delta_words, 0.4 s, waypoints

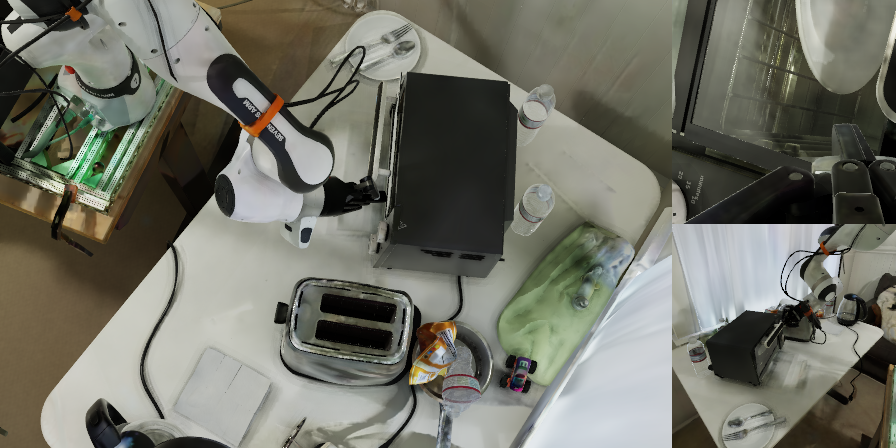R 80 1272 463, 77 60 21, 58 -80 16, 0. Camera 1449, 0 95 31, 100 0 0

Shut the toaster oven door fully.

R right 18 down 9 near 1 ccw 1 tipleft 1
